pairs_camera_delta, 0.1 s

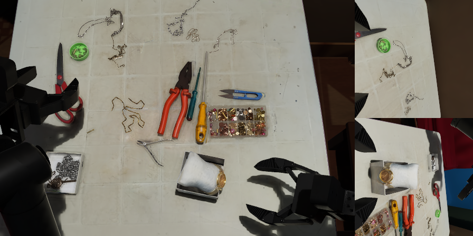R 152 140 754, -80 -6 60, 26 -93 26, 75. L -258 -97 811, 30 -58 76, 95 28 -16, 94. Camera 877, -6 -29 -95

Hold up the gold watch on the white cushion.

R: position x=-26 y=-5 z=+17 rotation rx=-0.1 ry=-0.6 rz=-0.4 grip=-25
